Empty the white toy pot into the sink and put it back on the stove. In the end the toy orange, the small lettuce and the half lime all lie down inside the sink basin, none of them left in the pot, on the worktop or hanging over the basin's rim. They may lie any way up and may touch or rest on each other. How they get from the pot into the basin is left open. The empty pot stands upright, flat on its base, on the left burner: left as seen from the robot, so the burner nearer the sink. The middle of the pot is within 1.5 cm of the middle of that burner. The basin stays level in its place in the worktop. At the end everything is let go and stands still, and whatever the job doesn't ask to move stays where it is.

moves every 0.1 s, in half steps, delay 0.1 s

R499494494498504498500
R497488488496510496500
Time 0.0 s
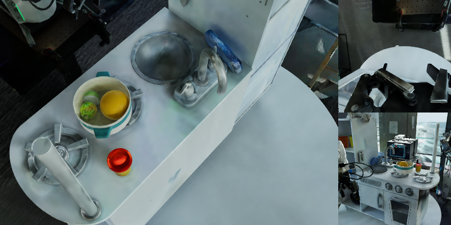C564 R444720444478597488561523576088e368619521

R495470469493524489495
R490452451488538483495
R487426426482556472491
R484406410479570464494
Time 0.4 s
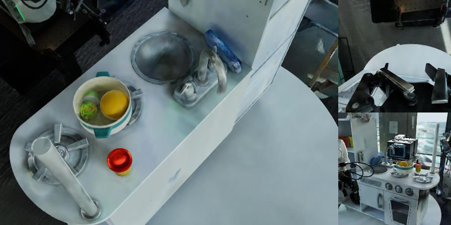C564 R444716438481597487572523565081e368620522

R481392398478582458489
R482384392478590452493
R484384390481596448488
R486386388483598446493
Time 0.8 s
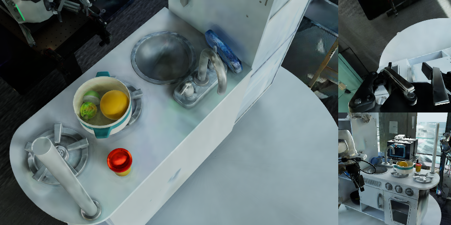C564 R441701422496598480596510527068e367621526

R490394389489600445488
R494398389493600443494
R500408392497598444487
R504416390501596442492
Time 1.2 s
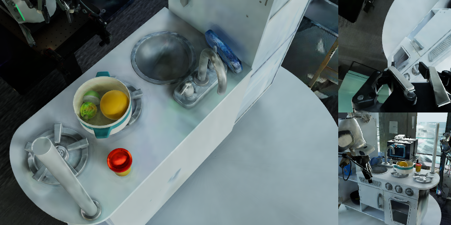C564 R438687408509596473598486484056e370621527

R510426388505594440487
R513432385510594439493
R517438385514592437488
R520442387516590437493
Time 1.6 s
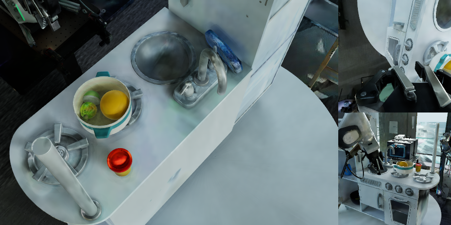C564 R439676393523591466572461443041e373619524

R524448388520590436490
R526452390522588432494
R530458390524586430492
R530462390527586428500
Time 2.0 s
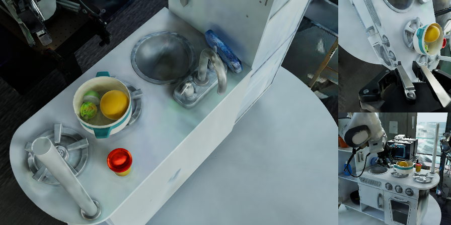C564 R441669378536585461525451417029e378617516

R532468392531582428500
R534470395533580427500
R533474399535574429500
R533476401535570429500
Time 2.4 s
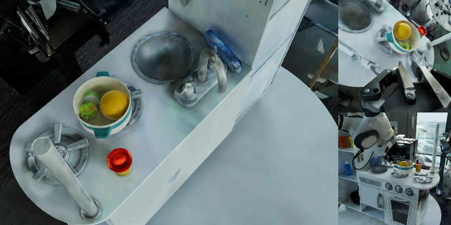C564 R446664362548575454467467412026e381616506

R530478414532560439500
R525482424527550446500
R519484444522538460500
R516484457515528469500
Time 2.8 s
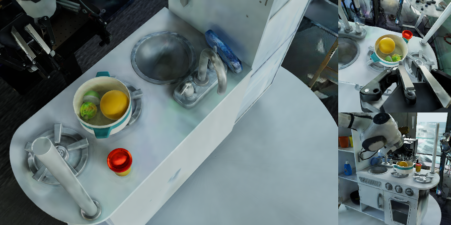C564 R449663353554568451441489420026e383616499

R511486473510518481500
R508486483505510486500
R507486489503506490500
R507488491503504492500
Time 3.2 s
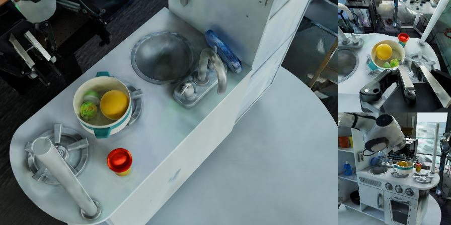C564 R450663350556566449435497424026e384617497

R505490490503504494500
R505492490503504494500
R505494492
R505496494
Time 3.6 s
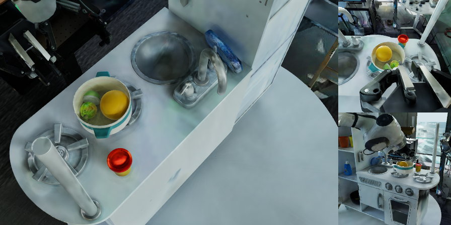C564 R450662349556565449434499425026e384617496

R502498496
hold
hold
hold
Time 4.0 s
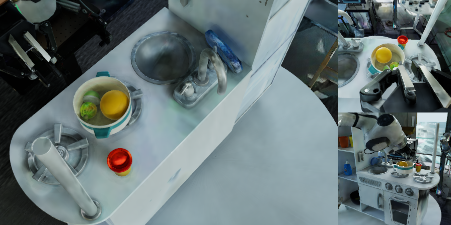C564 R450661348557565449433500426026e385617495

hold
R507508495
R515518485
R536540463
R556560441
R567574430
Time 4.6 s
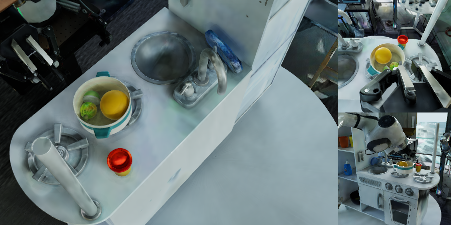C564 R453665346557565449433501426026e386618491

R569580424
R556574437
R541562450
R525542468494496501500
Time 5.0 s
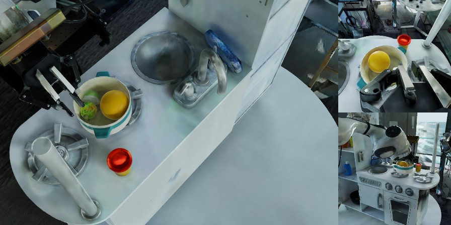C564 R461678337556566450432503427026e390620481

R516524481494496501500
R509508491492496501475
R506498497492496503475
R506494501494496503478
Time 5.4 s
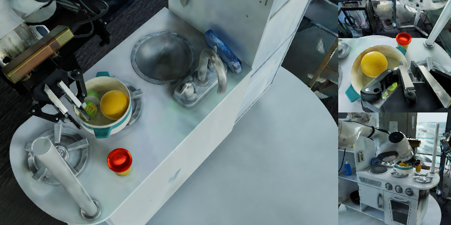C564 R463681334556565449431503427013e392622477

R506496503494496503487
R504496502494496503495
R504496502494496503495
R502498502496496502495
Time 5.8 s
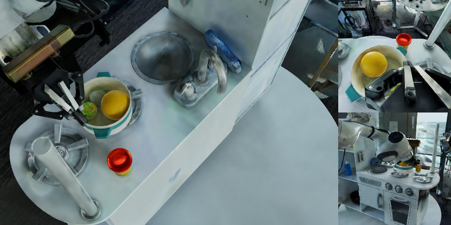C564 R463681334556565449432501427005e392622477

hold
hold
hold
hold
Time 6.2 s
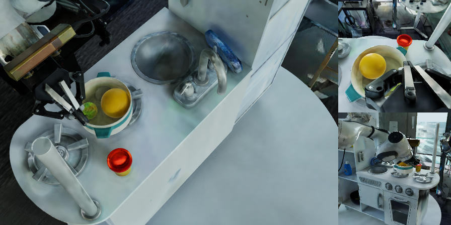C564 R463681334557565449433500426005e392622477

R498492502
R498484502
R501464506
R505442509
R505440512
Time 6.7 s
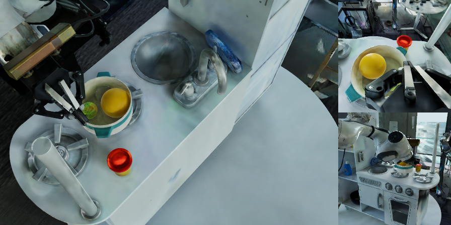C564 R464678334557564448433499426005e392621477

R506444519
R500462518506502501495
R499480516508502501495
R495490512508502501495
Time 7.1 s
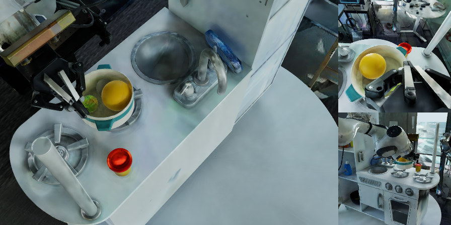C564 R465672335558563447434498425005e392621479

R495496510508504501495
R493496509508504501495
R493496507508504501495
R493494507506502501495
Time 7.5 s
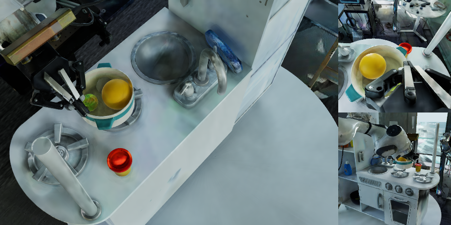C564 R465672335557564448434498425005e391621479

R495494506
R496494504
hold
hold
